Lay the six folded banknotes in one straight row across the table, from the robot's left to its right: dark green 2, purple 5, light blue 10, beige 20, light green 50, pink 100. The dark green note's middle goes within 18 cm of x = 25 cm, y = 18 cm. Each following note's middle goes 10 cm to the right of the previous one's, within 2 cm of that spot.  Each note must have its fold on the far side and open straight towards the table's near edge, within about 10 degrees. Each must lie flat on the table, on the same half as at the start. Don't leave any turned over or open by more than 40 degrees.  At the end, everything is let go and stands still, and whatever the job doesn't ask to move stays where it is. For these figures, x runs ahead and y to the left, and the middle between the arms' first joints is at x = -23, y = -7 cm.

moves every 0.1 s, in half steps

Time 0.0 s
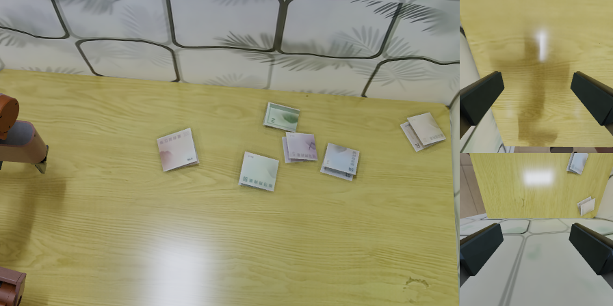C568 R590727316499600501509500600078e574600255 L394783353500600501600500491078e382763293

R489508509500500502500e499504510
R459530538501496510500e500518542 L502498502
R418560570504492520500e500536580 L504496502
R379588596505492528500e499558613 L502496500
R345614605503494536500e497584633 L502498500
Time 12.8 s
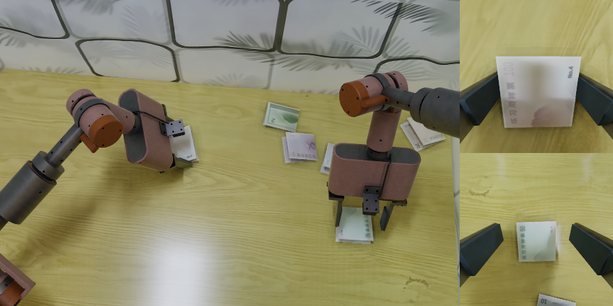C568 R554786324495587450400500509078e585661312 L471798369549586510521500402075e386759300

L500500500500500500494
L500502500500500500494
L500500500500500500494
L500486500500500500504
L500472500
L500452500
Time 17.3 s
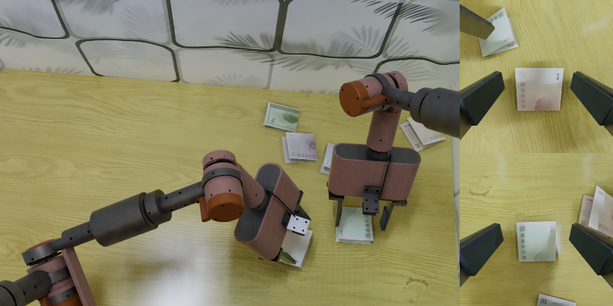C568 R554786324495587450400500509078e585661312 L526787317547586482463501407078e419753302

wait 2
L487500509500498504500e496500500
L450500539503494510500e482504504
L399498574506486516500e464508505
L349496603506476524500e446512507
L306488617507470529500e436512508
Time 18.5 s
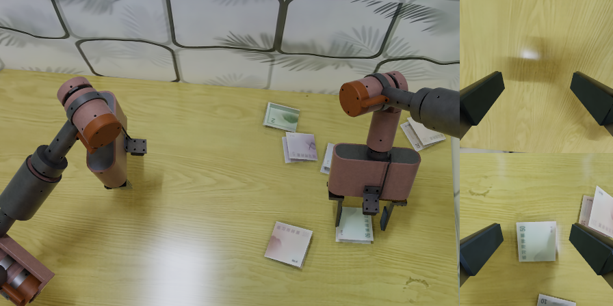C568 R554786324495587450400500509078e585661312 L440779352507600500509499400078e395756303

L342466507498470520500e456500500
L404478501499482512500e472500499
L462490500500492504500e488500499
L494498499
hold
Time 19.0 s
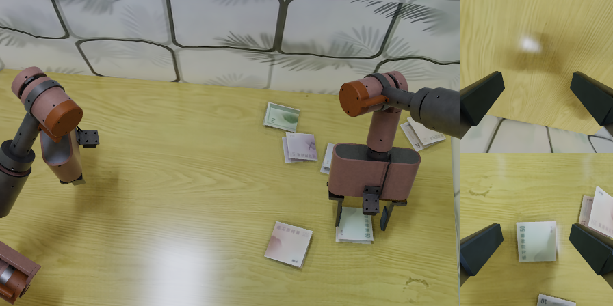C568 R554786324495587450400500509078e584661312 L422775353499600499521499402078e389756303

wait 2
R500500498502496498500e496498500
R497502490502486498500e492498499
R494506478504474496500e486498499
R491510473507460493500e482496500
R485508471510448495500e478494498
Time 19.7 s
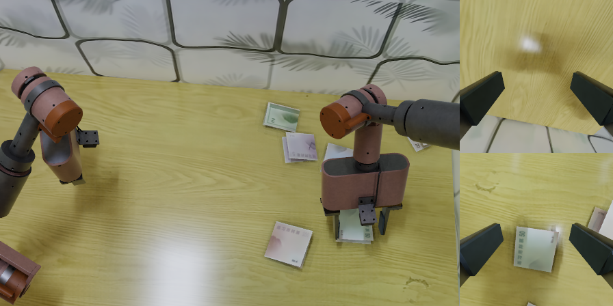C568 R553788320509588454401504487078e582660312 L422775353499600499521499402078e389756303

R475508474512438497500e474494499
R466506481516432498500e470492497
R454502486518428502500e470490497
R441498490519428506500e469490495
R429494491521428508500e469492495
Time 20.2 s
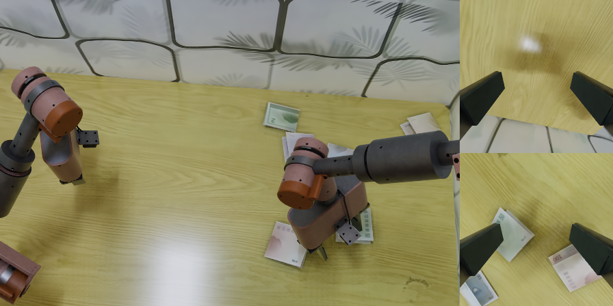C568 R543789317529594481426510433078e575659311 L422775353499600499521499402078e389756303

R423490491521432510500e471492495
R421488490517438512500e474494497
R426488487515448513500e478496496
R441488488511460509500e482496498
R463492490507476505500e488498497
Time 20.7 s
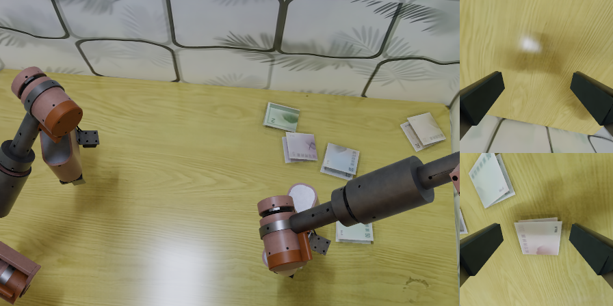C568 R526786315523597506461515409078e570657310 L422775353499600499521499402078e389756303

R483498496502490504500e494500499
R496500498
hold
hold
hold
R496510502
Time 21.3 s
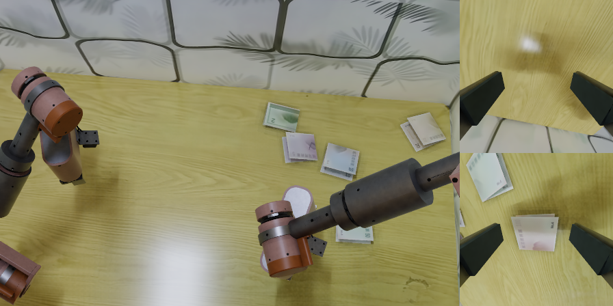C568 R525786314522597507464515408078e569658310 L422775353499600499521499402078e389756303

R495522507502498498500
R495528507
R493528507e497534508
R497528506e503534510
R500530502
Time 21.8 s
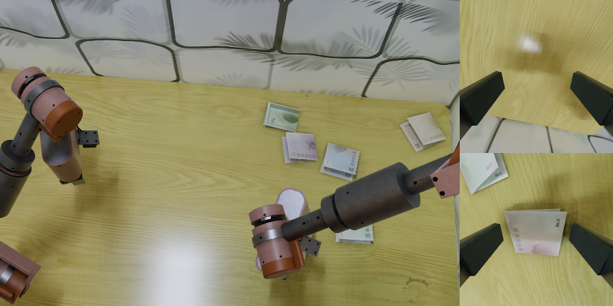C568 R524793316523597508465516408078e567663311 L422775353499600499521499402078e389756303

R502520502
R502508504
R501502508
R503502510
R503502512
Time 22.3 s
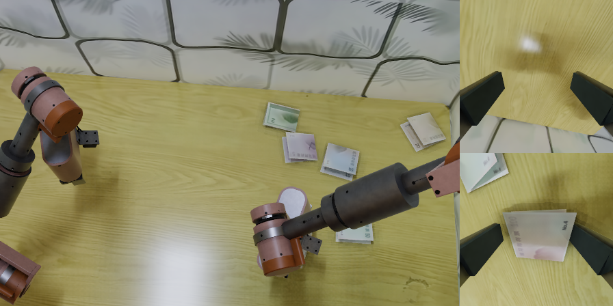C568 R525795317523597508465516408078e568666312 L422775353499600499521499402078e389756303

R503510508492500505500e525520508
R500518504485500508500e535530511
R500518502481502508500
R500516500481502508500
R500514500488502505500
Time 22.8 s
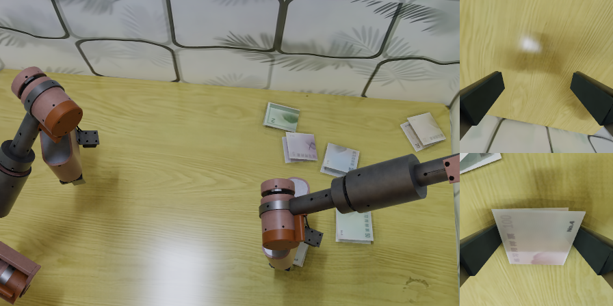C568 R525799318517598496465502406078e574672314 L422775353499600499521499402078e389756303

R500512500e492498499
R500506500500500500491e486490497
R500502502500500500491
R500500502500500500495
R500500500500500500495
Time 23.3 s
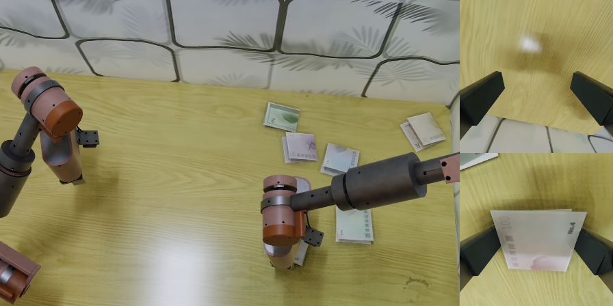C568 R525800318517598494465500406074e574671314 L422775353499600499521499402078e389756303

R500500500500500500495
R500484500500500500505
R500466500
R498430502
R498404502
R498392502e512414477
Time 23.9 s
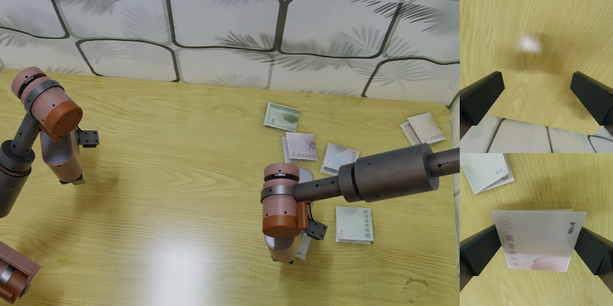C568 R525785318517598494465500406072e576662312 L422775353499600499521499402078e389756303

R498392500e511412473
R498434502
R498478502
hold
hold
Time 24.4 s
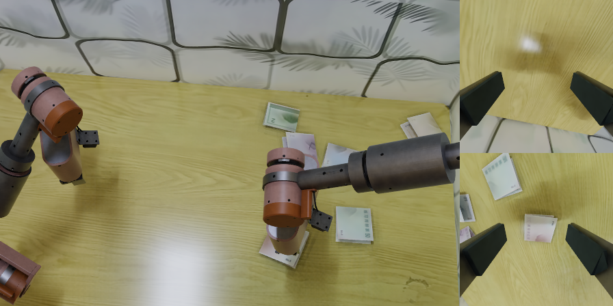C568 R525774318517598494464501407070e578652309 L422775353499600499521499402078e389756303

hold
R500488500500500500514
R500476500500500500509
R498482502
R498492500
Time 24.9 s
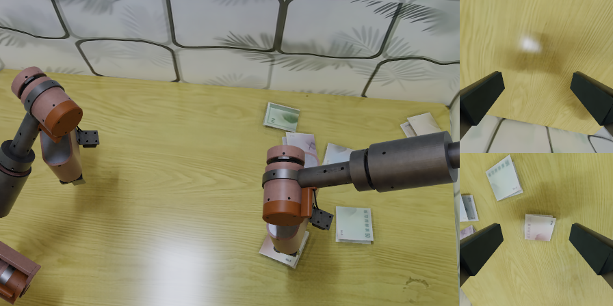C568 R525771318517598494465501406078e578651309 L422775353499600499521499402078e389756303

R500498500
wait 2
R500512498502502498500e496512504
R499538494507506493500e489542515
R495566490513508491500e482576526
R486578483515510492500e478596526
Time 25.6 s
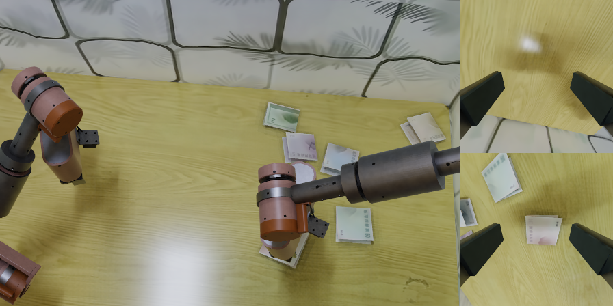C568 R524780318521598500459509409078e577659311 L422775353499600499521499402078e389756303

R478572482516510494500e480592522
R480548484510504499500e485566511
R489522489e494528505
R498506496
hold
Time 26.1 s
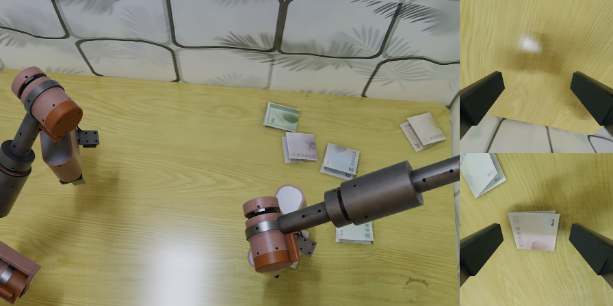C568 R521788315523597506457515411078e573671314 L422775353499600499521499402078e389756303

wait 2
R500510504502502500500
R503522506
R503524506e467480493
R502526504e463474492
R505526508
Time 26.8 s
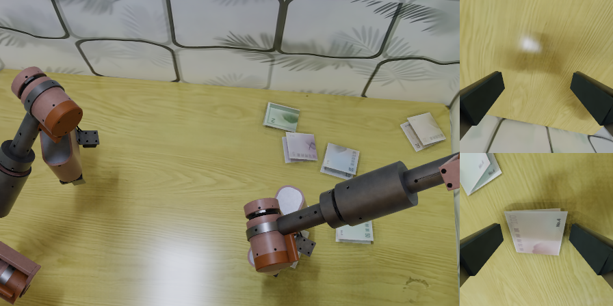C568 R522793316523597506455516412078e570669313 L422775353499600499521499402078e389756303

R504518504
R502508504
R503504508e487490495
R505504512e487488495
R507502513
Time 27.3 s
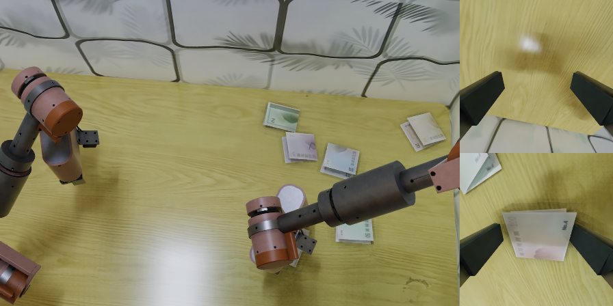C568 R523795318523597506456516412078e569669313 L422775353499600499521499402078e389756303

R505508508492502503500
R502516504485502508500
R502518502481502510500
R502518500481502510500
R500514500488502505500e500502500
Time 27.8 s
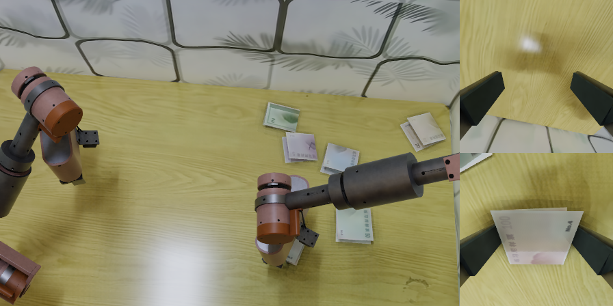C568 R523799319517598493455501411078e574674314 L422775353499600499521499402078e389756303

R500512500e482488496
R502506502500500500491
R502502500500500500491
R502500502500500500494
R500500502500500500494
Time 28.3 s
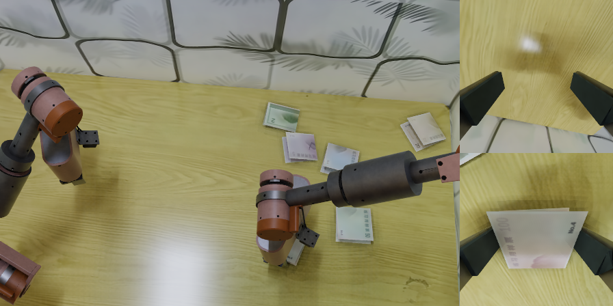C568 R523800318516598492454500411075e573672314 L422775353499600499521499402078e389756303

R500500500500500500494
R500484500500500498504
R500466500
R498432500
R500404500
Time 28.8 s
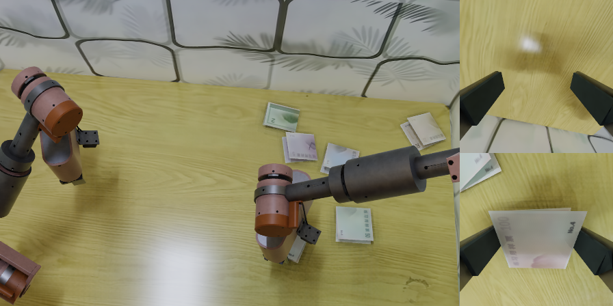C568 R523790318517598492455501411074e574666313 L422775353499600499521499402078e389756303

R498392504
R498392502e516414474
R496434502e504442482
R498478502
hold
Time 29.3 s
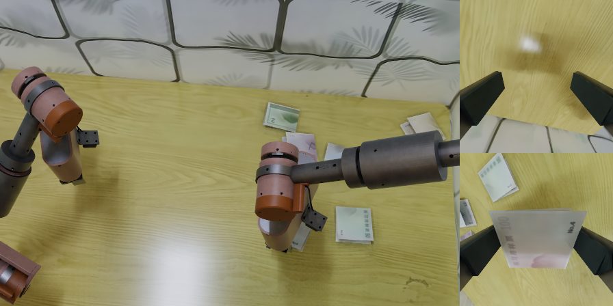C568 R523774319517598492455501411074e576653309 L422775353499600499521499402078e389756303

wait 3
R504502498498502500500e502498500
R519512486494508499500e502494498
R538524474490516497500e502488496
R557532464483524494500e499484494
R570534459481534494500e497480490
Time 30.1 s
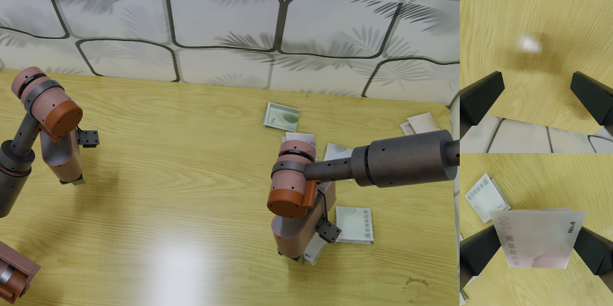C568 R531779313517597480442493419074e577651308 L422775353499600499521499402078e389756303

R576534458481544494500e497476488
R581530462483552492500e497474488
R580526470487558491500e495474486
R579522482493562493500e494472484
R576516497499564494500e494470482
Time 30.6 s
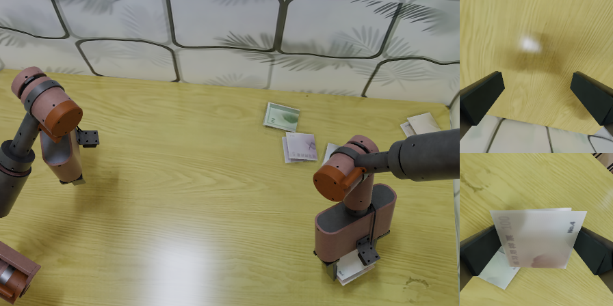C568 R549786305506593463410489457074e576645305 L422775353499600499521499402078e389756303

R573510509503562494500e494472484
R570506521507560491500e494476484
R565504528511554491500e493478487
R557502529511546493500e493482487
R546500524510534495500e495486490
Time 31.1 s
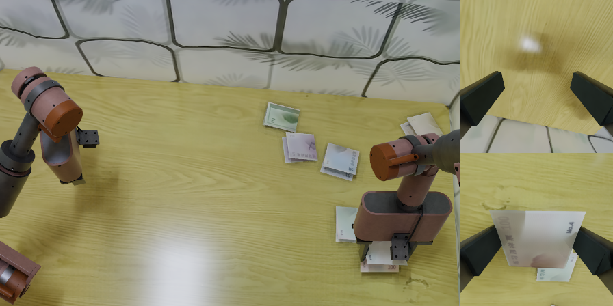C568 R565787310495595470400496503073e574639302 L422775353499600499521499402078e389756303

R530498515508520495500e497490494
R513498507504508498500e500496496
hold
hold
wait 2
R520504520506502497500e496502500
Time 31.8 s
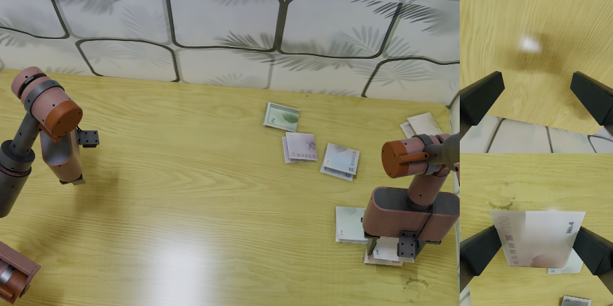C568 R568787312495596473400497509073e574638301 L422775353499600499521499402078e389756303

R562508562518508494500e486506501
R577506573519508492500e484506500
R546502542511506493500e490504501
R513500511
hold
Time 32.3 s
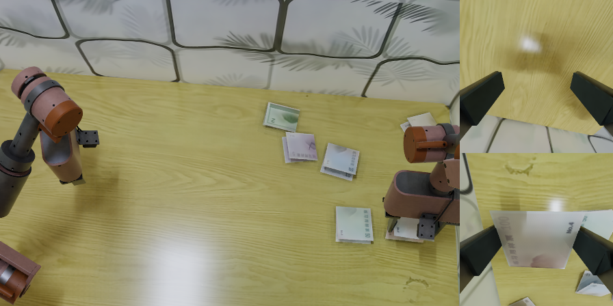C568 R578788322498599483401500512073e572639301 L422775353499600499521499402078e389756303

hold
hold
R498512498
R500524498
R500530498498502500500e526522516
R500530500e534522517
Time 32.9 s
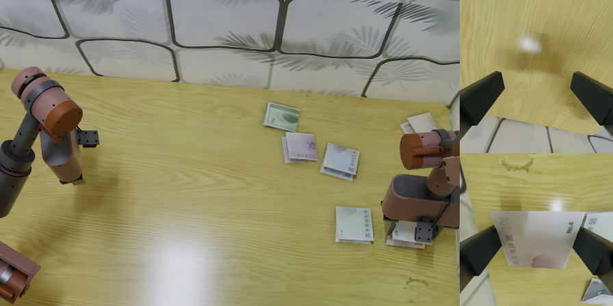C568 R579792322499598482401501513073e573642303 L422775353499600499521499402078e389756303

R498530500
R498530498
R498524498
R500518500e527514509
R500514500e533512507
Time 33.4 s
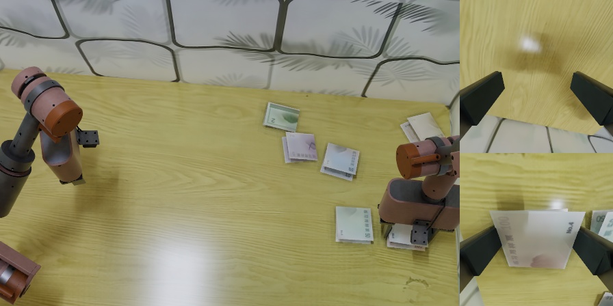C568 R579798322499598483401501513073e577647306 L422775353499600499521499402078e389756303

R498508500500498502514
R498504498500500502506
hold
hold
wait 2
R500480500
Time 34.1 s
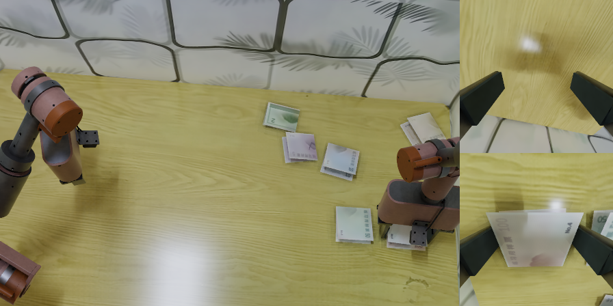C568 R578798322498598483401500513078e580646305 L422775353499600499521499402078e389756303

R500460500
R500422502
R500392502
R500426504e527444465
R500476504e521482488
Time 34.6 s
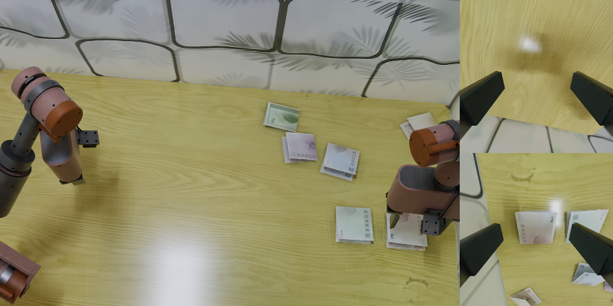C568 R578782322498599483401500513078e583634299 L422775353499600499521499402078e389756303

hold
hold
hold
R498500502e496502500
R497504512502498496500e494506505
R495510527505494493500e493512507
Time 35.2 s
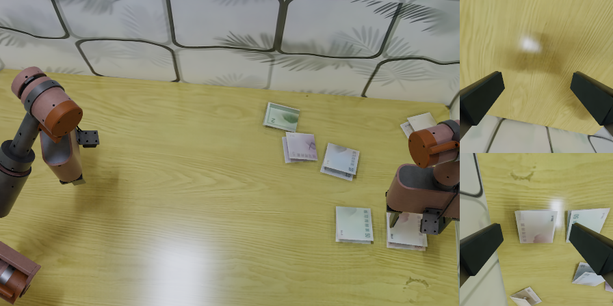C568 R578782324499599484401501513078e583634299 L422775353499600499521499402078e389756303

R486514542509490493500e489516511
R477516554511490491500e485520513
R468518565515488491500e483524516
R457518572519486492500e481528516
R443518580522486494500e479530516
